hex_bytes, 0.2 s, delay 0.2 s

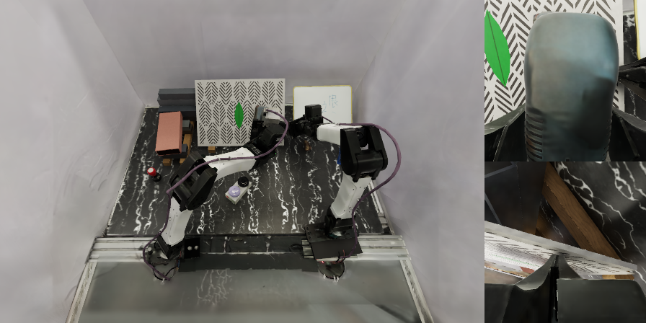R 178 768 654, -39 64 66, 26 77 -58, 0. L 85 693 580, 6 25 97, 99 7 -8, 69. Camera 852, -2 86 52, 100 2 0

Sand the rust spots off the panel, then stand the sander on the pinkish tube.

8047FF7FD800800800FFF7B67F77F17E87C6829AFC
